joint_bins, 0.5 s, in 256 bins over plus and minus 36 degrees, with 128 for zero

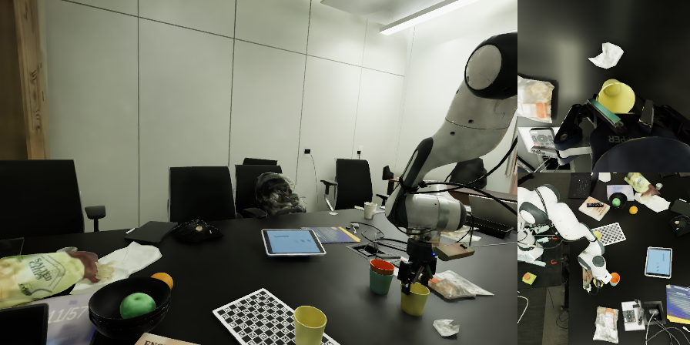R joints -13 35 -14 -123 18 156 -42, 482 -258 70, 0 0 -100, 0 100 0, 85. Camera 41 524 511, 89 -43 -13, -43 -90 6

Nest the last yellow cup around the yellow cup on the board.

130 121 126 125 126 123 129 110
